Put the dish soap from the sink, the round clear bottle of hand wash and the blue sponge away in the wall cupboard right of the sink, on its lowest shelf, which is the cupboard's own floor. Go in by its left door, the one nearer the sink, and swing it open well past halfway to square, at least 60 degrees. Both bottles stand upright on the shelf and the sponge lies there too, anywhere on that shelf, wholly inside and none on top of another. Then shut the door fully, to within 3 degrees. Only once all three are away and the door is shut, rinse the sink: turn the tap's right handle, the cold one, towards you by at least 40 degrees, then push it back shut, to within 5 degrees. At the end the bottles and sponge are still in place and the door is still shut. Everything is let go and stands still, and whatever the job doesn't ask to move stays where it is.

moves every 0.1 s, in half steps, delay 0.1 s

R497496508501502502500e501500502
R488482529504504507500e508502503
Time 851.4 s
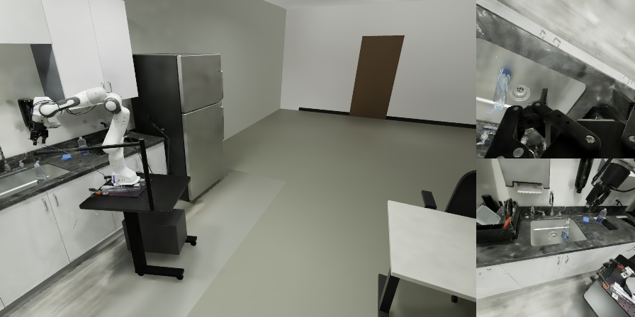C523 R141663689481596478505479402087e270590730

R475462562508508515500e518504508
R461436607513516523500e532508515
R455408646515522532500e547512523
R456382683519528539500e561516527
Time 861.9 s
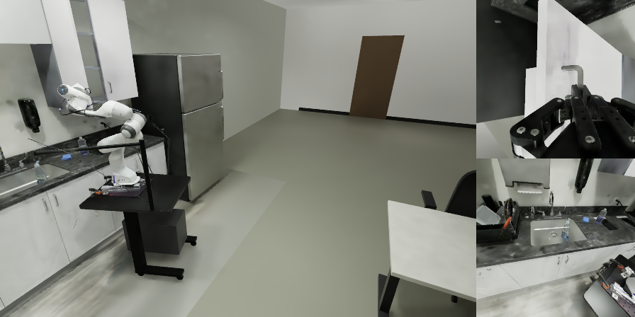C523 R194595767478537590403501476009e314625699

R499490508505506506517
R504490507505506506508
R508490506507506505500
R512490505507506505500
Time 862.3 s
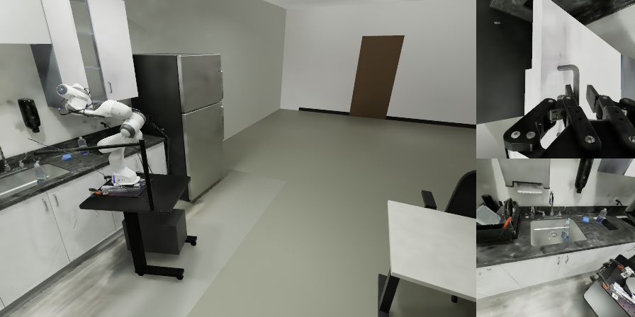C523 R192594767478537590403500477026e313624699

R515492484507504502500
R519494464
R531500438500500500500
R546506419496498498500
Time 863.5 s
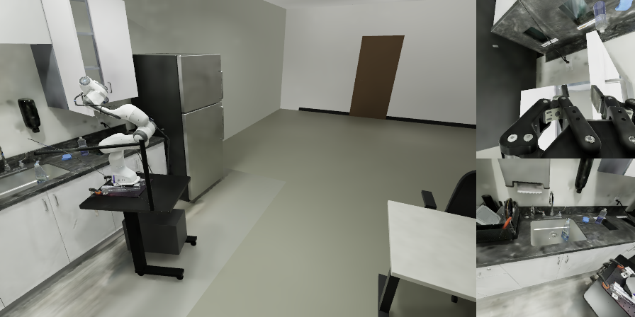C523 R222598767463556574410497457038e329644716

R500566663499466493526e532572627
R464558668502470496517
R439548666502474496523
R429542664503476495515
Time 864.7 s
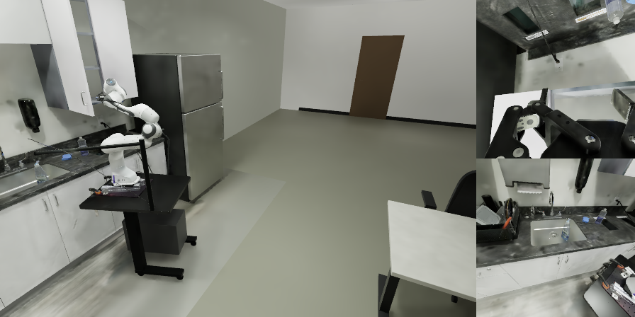C523 R214609819450556566419497441088e332647739

R484506500500494494500
R487506501
R490504501
R493502501
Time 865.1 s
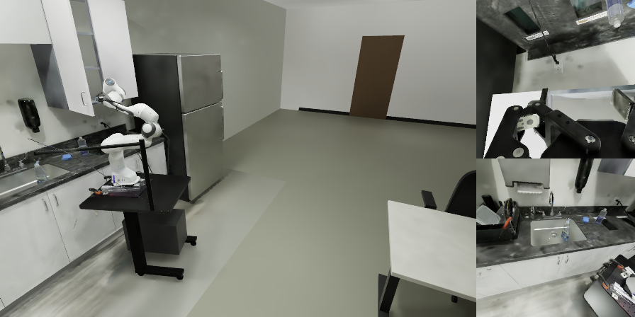C523 R213609819451557566420500440088e332646739

hold
hold
hold
hold
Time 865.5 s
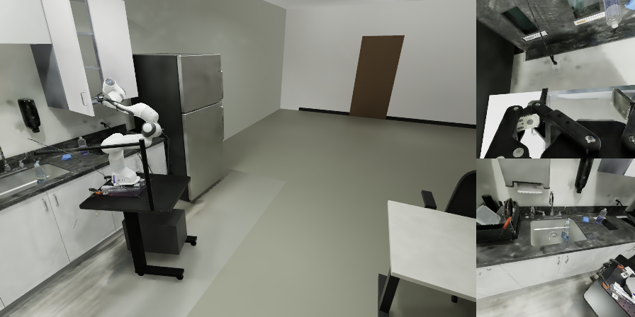C523 R212609820450558564421499439088e331646741

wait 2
R495512510
R487524519501504502500
R469550538
R450574549503506503500e494478487
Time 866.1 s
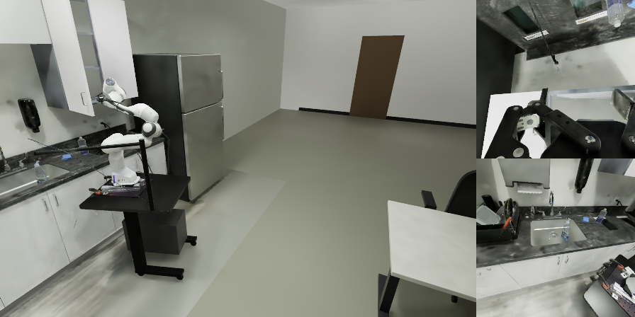C523 R211611823451557566420500440088e331646742

R431604558501506504500e492470488
R422626563503506503500
R421642562503500503500
R420648554504494505500
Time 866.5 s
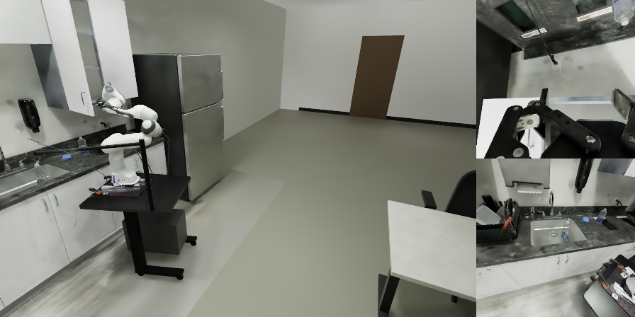C523 R200627833449555567421501439088e330644745

R419652542504486507500
R417650530504478510500e489496542
R411650514502474509500e485500559
R406648503501472510500
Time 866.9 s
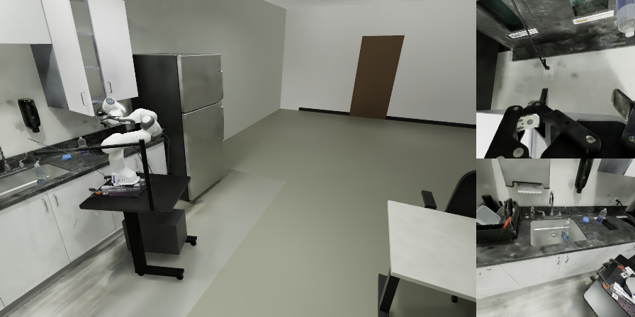C523 R187650841441551563427502431088e328643752

R399644488499478508500
R394638479498482507500
R389630465497490505500
R387622456495496504500
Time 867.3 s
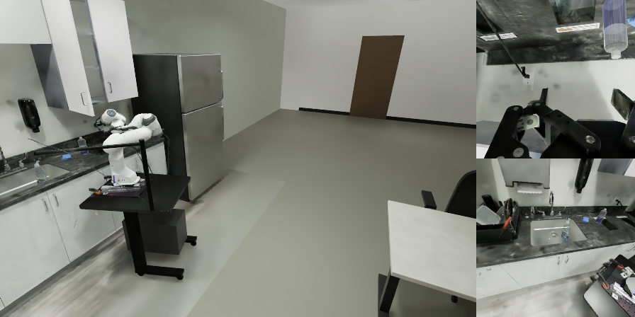C523 R172673838433548557436502423088e323646766

R387614450495506504500
R388610449495516504500
R390606442497526505500
R391602434498532507500
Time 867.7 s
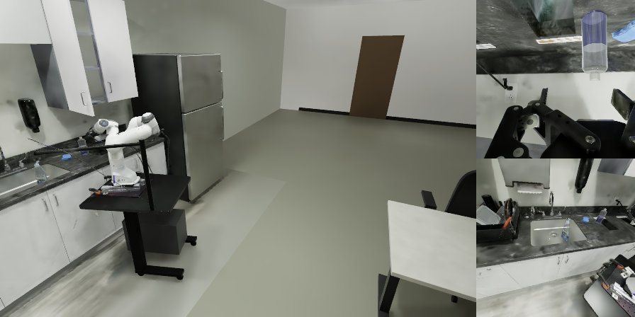C523 R154691830435548559434502425088e310649785

R398592430501538510500
R405584432505542512500
R440552457504532510500e364480569
R473524481502522509500e419474532
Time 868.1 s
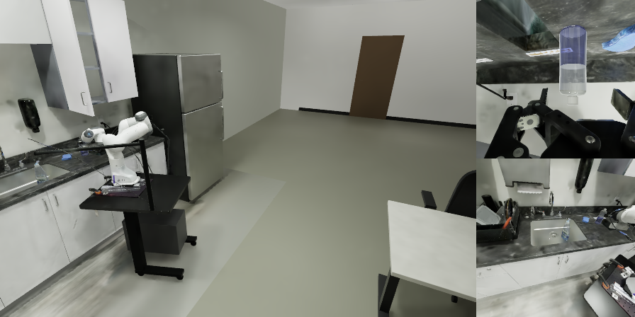C523 R138706817444546569423501436088e291650801

R503502513502514506500
R524496530501512504500
R527496527500512503500
R522496518500510503500
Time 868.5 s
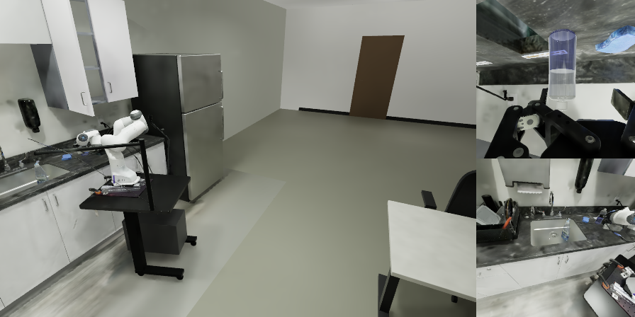C523 R136707817445544571421501439088e282649805

R516496510500506503500
R510496502
R507496496
R505496493
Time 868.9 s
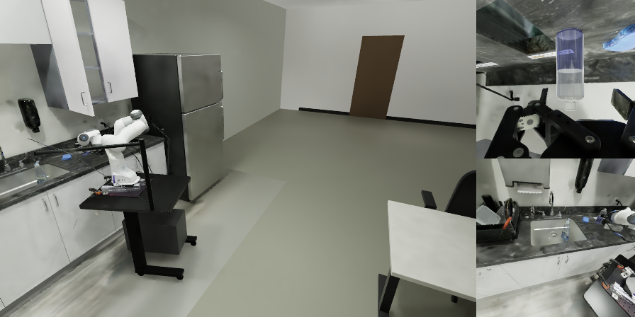C523 R138707819447544572419499441088e283648804

R503498495
hold
hold
hold
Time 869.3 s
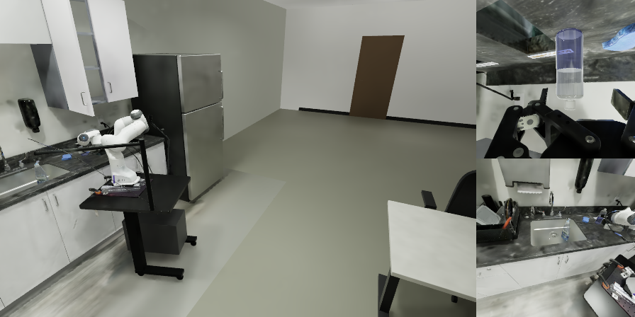C523 R138706818447544573419499441088e284647804

hold
R491504514
R480510526
R458524555
R437538582e438496520
R415550597e418498527
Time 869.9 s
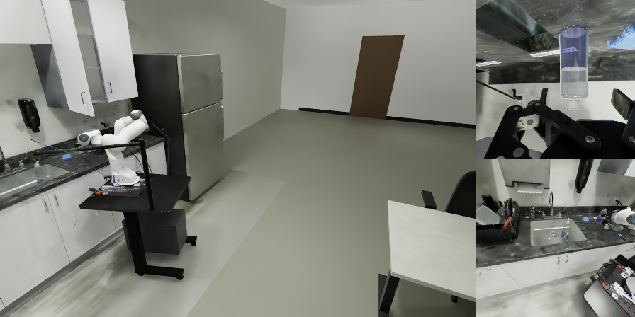C523 R137707824449543574418500443088e281648805

R400554601
R404548590
R411542578498494501500
R429534555497494500500e428492512
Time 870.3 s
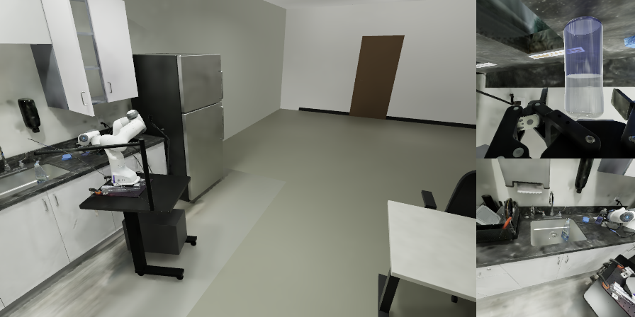C523 R127713839449543574418500443088e273649808

R442530540497494500500e440486508
R457522524497494500500
R469516514497494500500
R476512506499494498460
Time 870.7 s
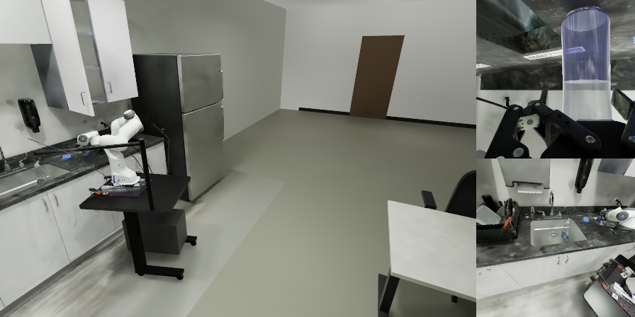C523 R123715843449543574418500443088e268649809

R480512502499494498460
R482514500499494498460
R483514502497496500460
R487512506499498498460
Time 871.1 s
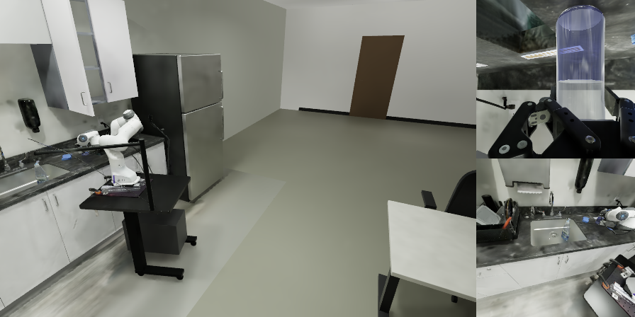C523 R121715843447543573419500442062e267648809

R490512504499498498460
R494512500497498500460
R499512498497500500460
R500512497
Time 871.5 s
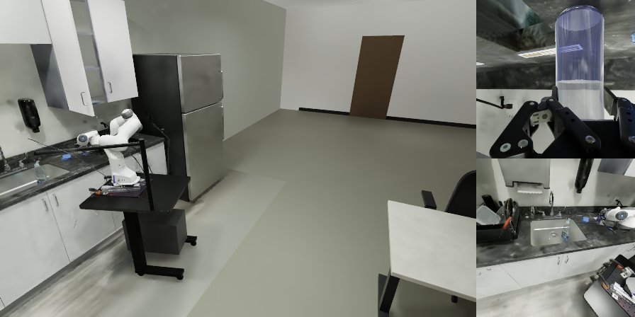C523 R120716844447543573419500441062e265647809

R502512496
R502512496
R502512496
R505494496
R509478498
R529446506
R549416513497504500490e556446470
